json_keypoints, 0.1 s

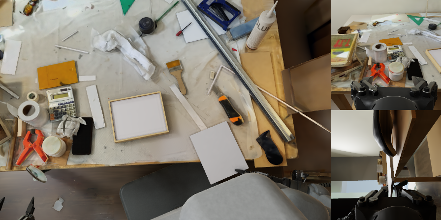R 115 -257 3, 65 76 -2, -1 -1 -100, 16. L 294 455 238, 76 -30 -57, -37 -93 0, 89. Camera 127 41 1193, 26 -11 -96, -38 -93 0
{"right": {"points": [36.0, -347.5, 5.3, 114.8, -256.6, 21.2, 114.4, -257.1, -15.2]}, "left": {"points": [203.0, 491.7, 306.6, 274.1, 404.7, 237.6, 314.6, 506.3, 237.9]}}

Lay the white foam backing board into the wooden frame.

{"right": {"points": [35.8, -346.9, 6.1, 115.2, -256.5, 22.7, 114.6, -256.9, -15.1]}}
